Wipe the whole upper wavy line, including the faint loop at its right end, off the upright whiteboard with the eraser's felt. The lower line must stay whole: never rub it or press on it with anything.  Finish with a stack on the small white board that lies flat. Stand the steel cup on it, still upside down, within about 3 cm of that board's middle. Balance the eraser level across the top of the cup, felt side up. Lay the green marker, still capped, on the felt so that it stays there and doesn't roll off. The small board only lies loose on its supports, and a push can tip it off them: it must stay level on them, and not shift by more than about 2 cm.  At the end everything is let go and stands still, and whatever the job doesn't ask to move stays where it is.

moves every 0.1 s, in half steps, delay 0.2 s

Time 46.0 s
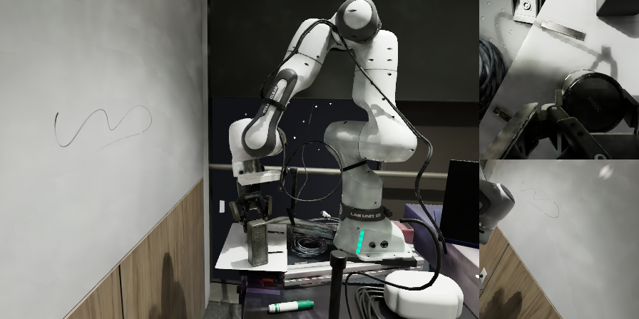C512 R514605469515596475407505464058e579451474

R500500500500500500520
R500500500500500500513
hold
hold
hold
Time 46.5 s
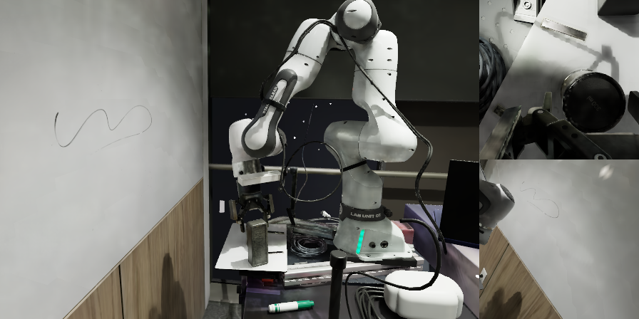C512 R514605469515596475407505464078e579451474

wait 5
R500476500496500498500
R500450500
R498414486484500492510
R493382468472502489510
R484386449459504488507
R481404441456504486500
R489436453467504487500
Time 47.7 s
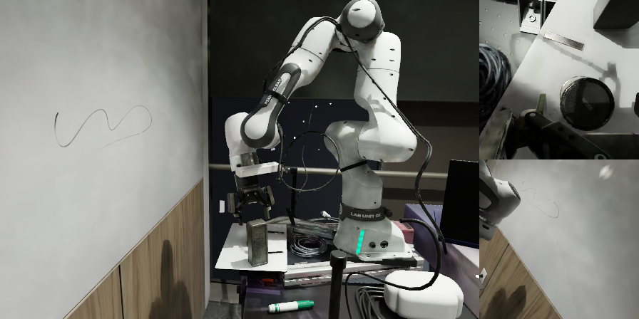C512 R513597467519593469408506462088e584451479

R491460454469500486500
R492474456474498486500
R492480461475498486500
R491488476484498488500
R495494482486496487500e435500426
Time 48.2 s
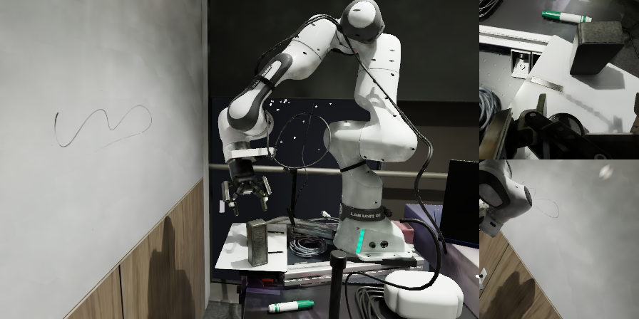C512 R510586456522582447407502464088e585452482

R498498486486496487500
R500502487488496488500
R499506493492496490500
R503508495492496490500
R503510493492498490500
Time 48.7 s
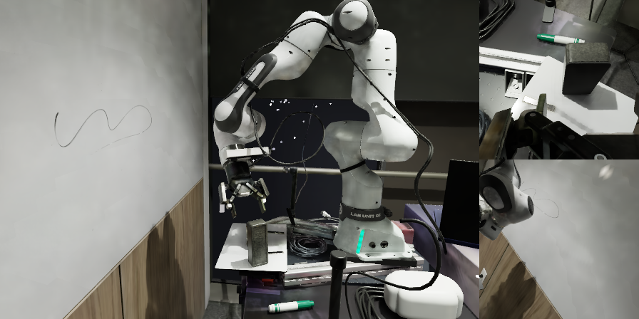C512 R509586451526574438407502464088e576452472

R504506495493498490500
R505506498495498491500
R505504498495498491500
R504500500494498493500
R504496500496500494500
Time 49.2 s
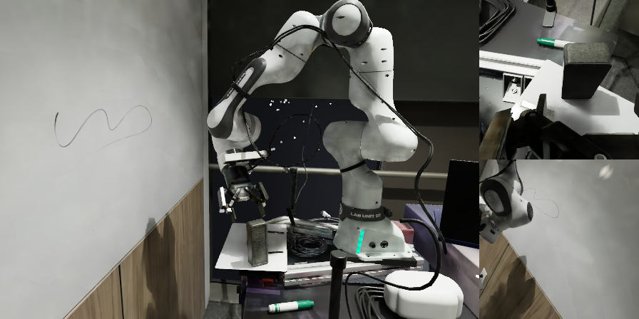C512 R509588450528571436407502463088e569453464

R504494502496500494500
R503492499496500494500e488504492
R503490499496500494500
R504492500496500494500
R504494502
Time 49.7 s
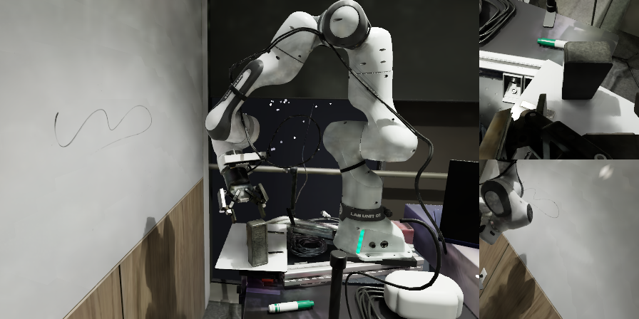C512 R509589450528571435407503462088e567454462

R501496503
hold
hold
hold
hold
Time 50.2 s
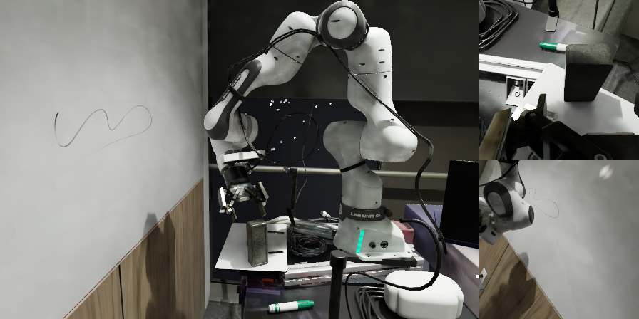C512 R510588450530569434407504462088e566454461

hold
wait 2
R506514487
R510526474
R517538464
R521546464503496499500
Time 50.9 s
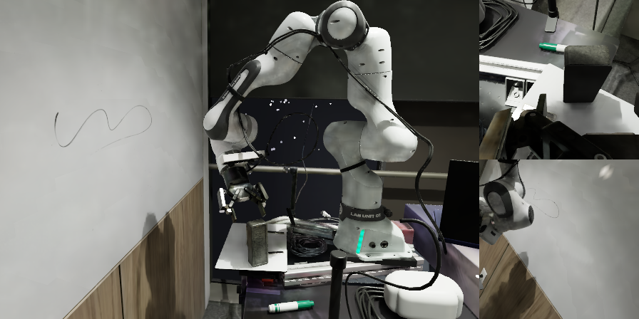C512 R509588449530569434407504463088e566454460

R522548471
R516540485
R513534491
R510530492
R509528491502500505500
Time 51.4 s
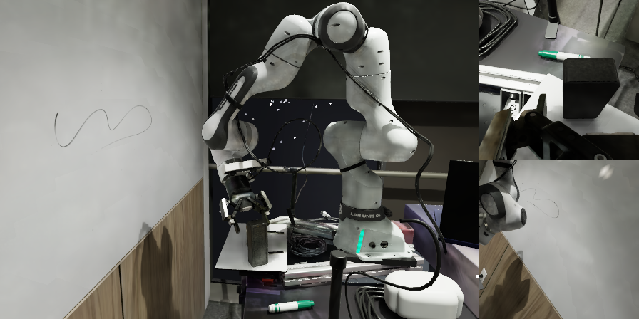C512 R512593442532567433408506461088e562456455

R509524491502500505500
R510526493505500504500
R511526494505500504500
R509522495505500504500
R508522497505500504500
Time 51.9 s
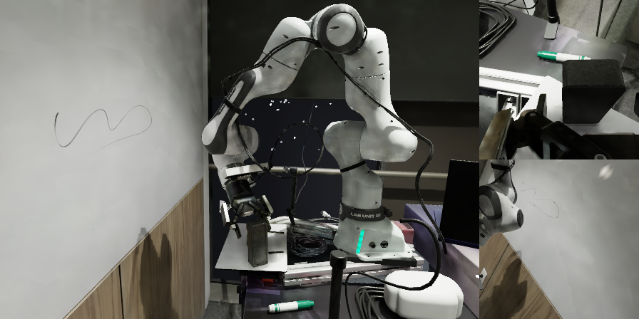C512 R513595440532567433408506462088e561457453

R508520497505500504500
R507518499505498504500
R508516502505498504500
R505514503505498504500
R505512504505500504500
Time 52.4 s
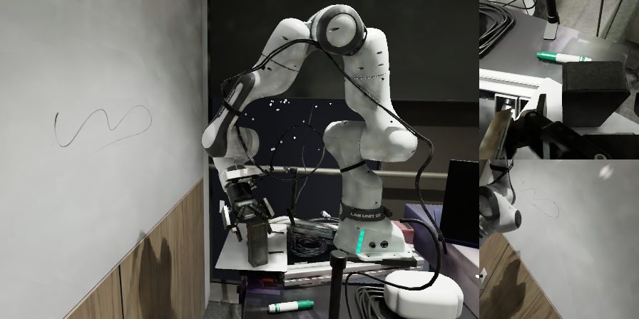C512 R513597439532566433408506462088e560458452

R505512504504500506460
R505512504504500506460
R505510503505500504460
R505504498503500503460
R503500495501500503460
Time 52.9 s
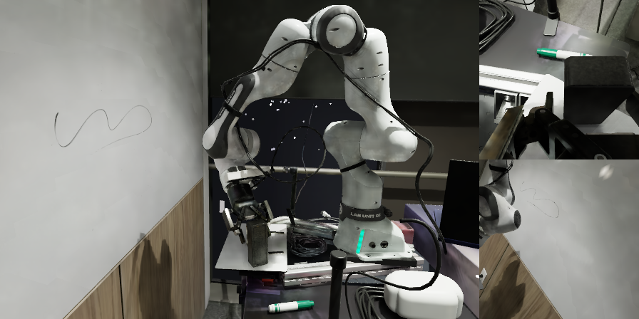C512 R514598440532568434408505462071e560458451

R501496494499500502460
R500494496499500502460
R501494498500500500460
R500494500500502500460
R499494502498502499460
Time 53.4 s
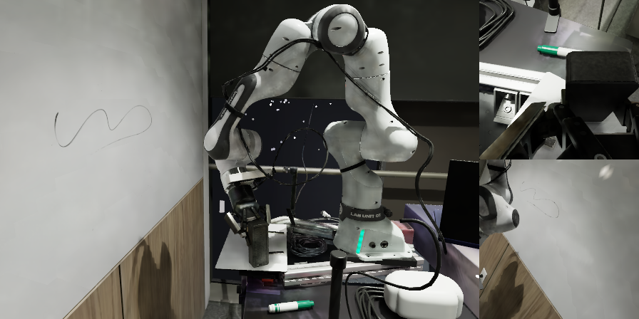C512 R514599439531569435408505461047e560458451

R499496502
hold
hold
hold
hold
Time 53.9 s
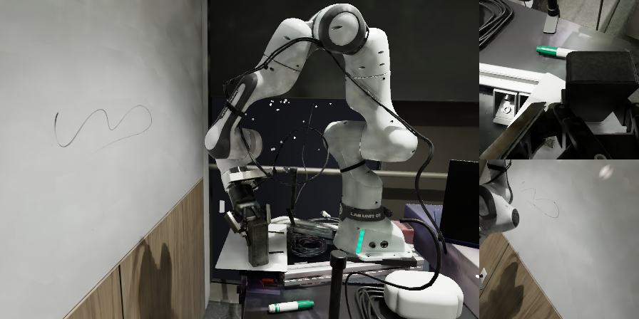C512 R514599439531569434408504462047e562457453

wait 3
R500470500504500500490
R500444500509502500490
R500418500525504503490
R499402497536506508490
R497396488542510515490e698482729
R489390475540512523490e692498690
R478392476539514529490
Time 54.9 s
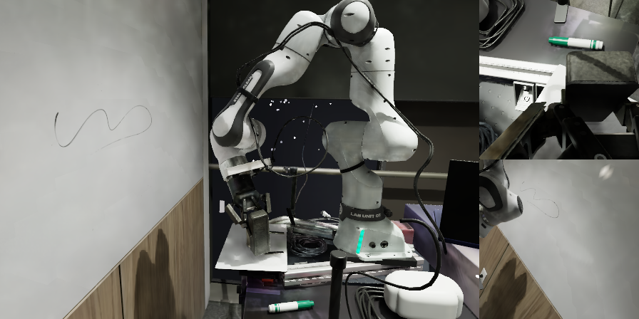C512 R516592444535578448408517463047e574453465

R479410497543514527490
R487442518547512522490
R490466531553512518490
R492484536556510513490
R493492539558508512490
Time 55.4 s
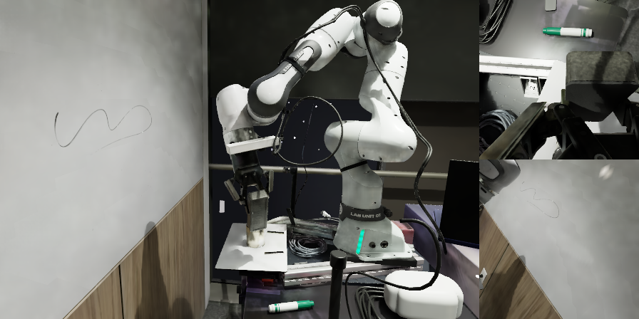C512 R513576442523593470404515475047e598452486

R495496544558508509490
R498496547558508507490
R498500552559508505490
R497502554559508505490
R495508557562508504490
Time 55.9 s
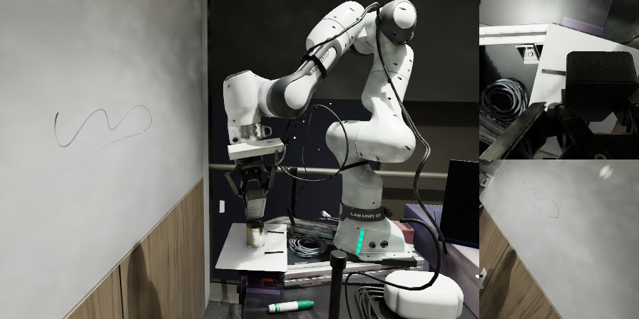C512 R512573447514599501402514488047e603452482

R495512559562506504490
R493518563563506503490
R493522563563506503490
R493530567561508502490
R493538567561508502490
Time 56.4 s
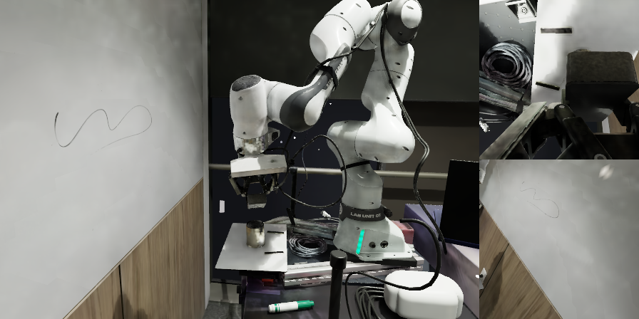C512 R513575456511594534401511500047e601450475

R492548560556506502490
R491552549548504500490
R490548535538500498490
R487544523530498496490
R484538515522498495490
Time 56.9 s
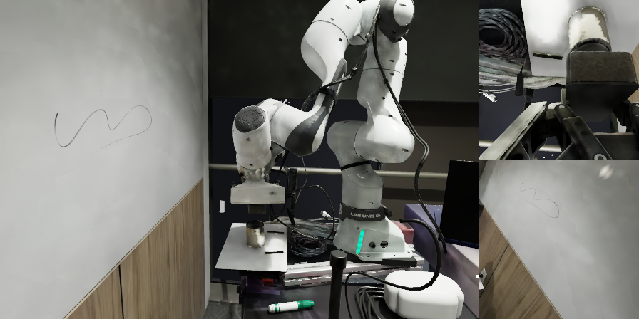C512 R515582467511579560401506510047e590450466

R484532510517496497490
R484528506513496495490
R486526502511494496490
R485526500508494497490
R486526498506492496490
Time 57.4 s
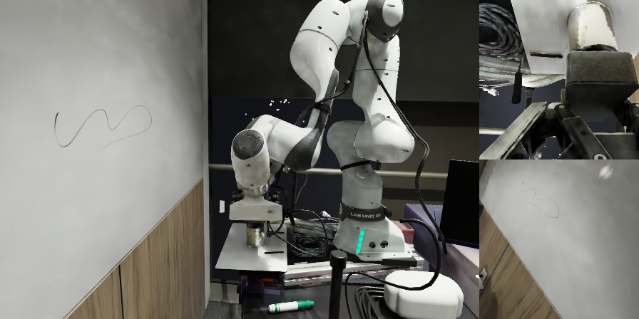C512 R515588469513573568401505513047e580451460

R484526497504492495490
R485526495503492497490
R485522495502492496490
R485520495502492496490
R485516495502492496490
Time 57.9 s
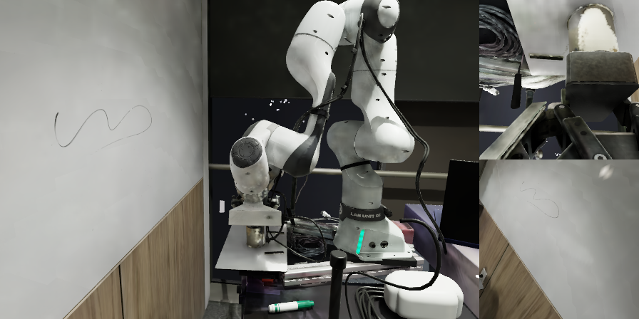C512 R515591470513571569401505514047e577451458

R485514495501492498490
R485514495501492498490
R486514496501490498490
R489512495502492496490
R493508497502494496490
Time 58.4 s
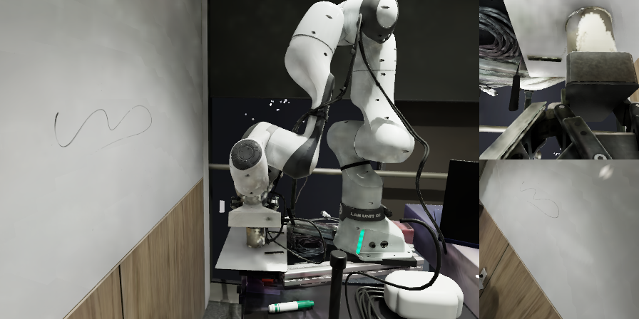C512 R514591470512571569401504513047e575452457

R494504499
R497502501
hold
hold
hold
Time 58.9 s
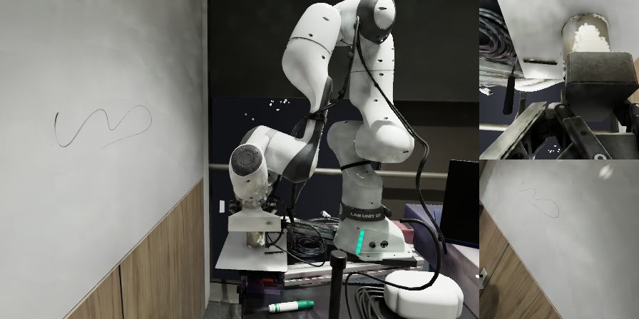C512 R513593469511570571401505511047e573453455

hold
hold
hold
hold
hold
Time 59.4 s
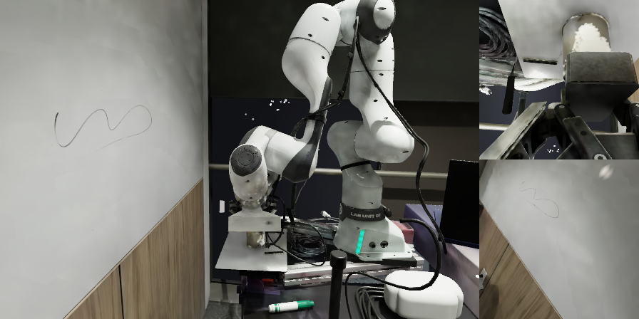C512 R513593469511570571401506510047e573453455

hold
R502500501
R503504499
R503504499
R502504501
R502504501500502500529
R504504502500502500529
R504504502500502500529
R504504502500502500521
R504504502500502500512
R502504501
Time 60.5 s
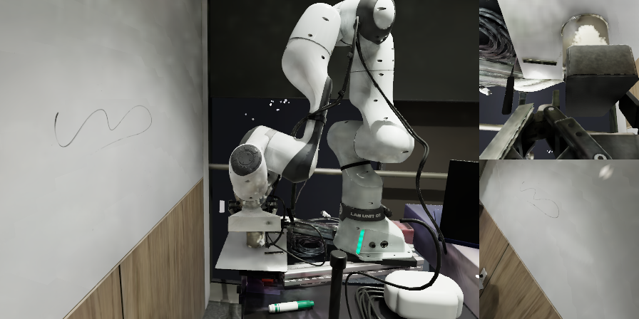C512 R513593469511570570401506510068e573453455

R502504501
R503504499
R503504499
R503504499
R503504499
R503504499
hold
R499484479
R496464461498500499500
R495448434494488495500
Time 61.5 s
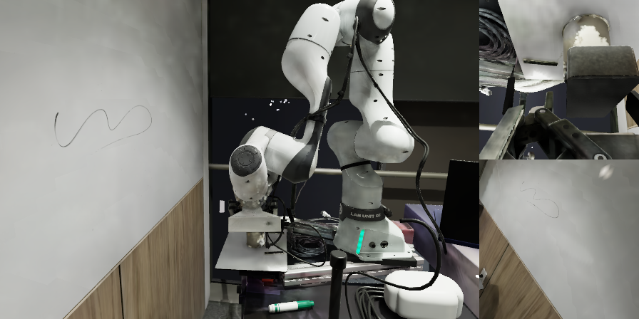C512 R513594469512570570401506510075e573453455

R498436415490478489500
R503440433492478490500
R511446439490472484500
R517456444487464481500
R523464442482458476500
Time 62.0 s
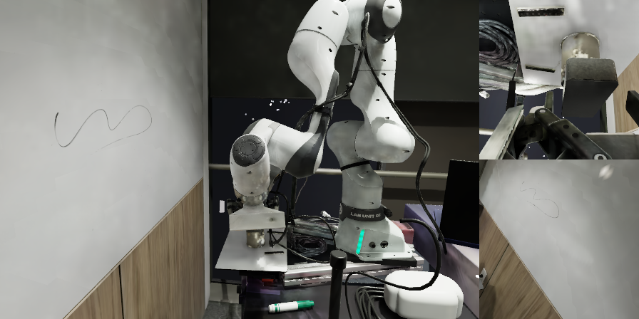C512 R512589458508574567400509503075e577452456

R529470438479454475500
R530476437477452474500
R530480437474452475500
R530484437474452475500
R529488438474450475500
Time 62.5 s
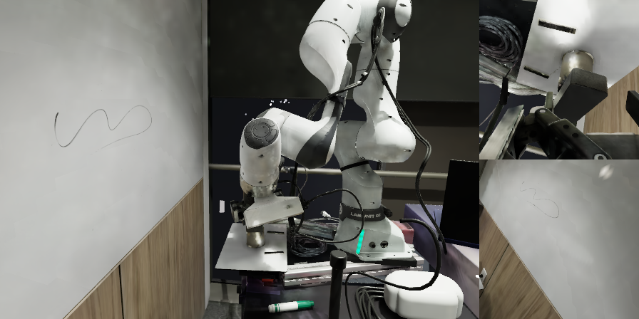C512 R514586448504581559405521477075e584450459

R528492440474450475500
R530494441474450475500
R529498443474450475494
R530502445474450475494
R529506447474452475493
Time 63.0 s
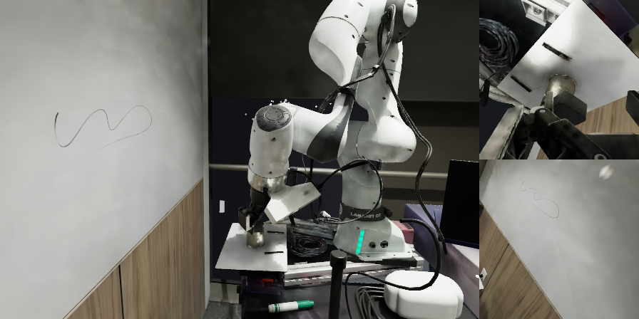C512 R517586436501588547420529447074e589450462

R530510450474452475500
R530512450474452475495
R530516450474450475500
R530520450474450475493
R529524452474450475495
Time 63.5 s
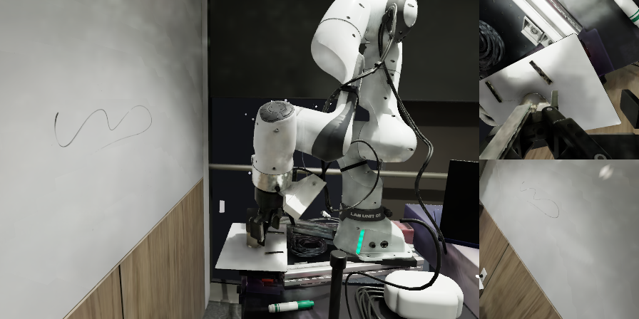C512 R520589427503594533443529423064e589449464

R528528454474450475492
R528534454474450475495
R527540455477450474491
R527544455477450474494
R527552457477450474491
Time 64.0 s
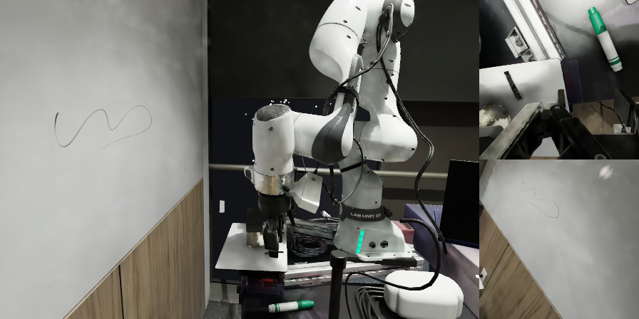C512 R524593419510598518472520406053e587450463

R524556458478452476495
R514544469484464482500
R509544476489470486500
R506540478490474489500
R506538478492476490500
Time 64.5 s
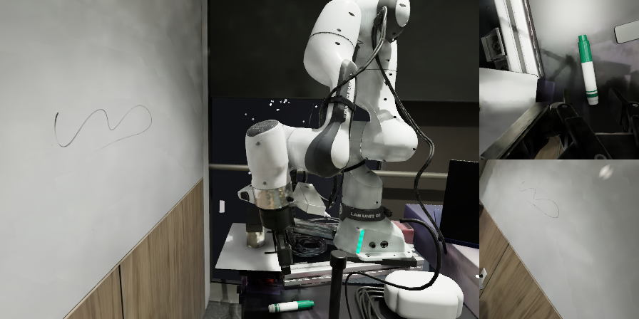C512 R529602413520598508500508400042e581451457

R504532482493480490500
R501528483494484493500
R500524485496488494500
R500522485497488497500
R502522486497490497500
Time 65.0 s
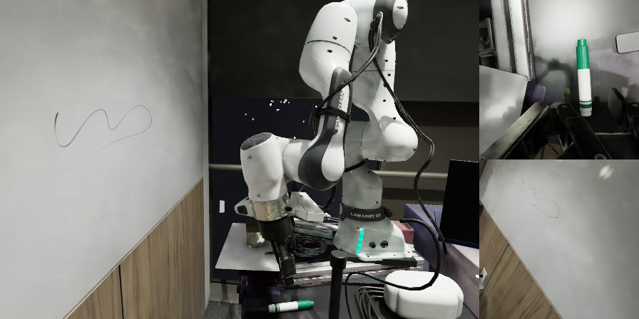C512 R530608412524597505510503401042e576453450

R503516484497490497500
R503516484497492497500
R503516484497492497500
R504512482497492497500
R504508482499492497500
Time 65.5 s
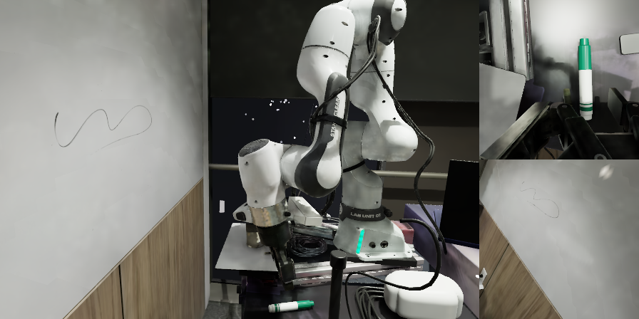C512 R530611412526597505513502401042e574454447

R504504482499494497500
R504502482498494499500
R506502483498494499500
R506502483498494499500
R505502485
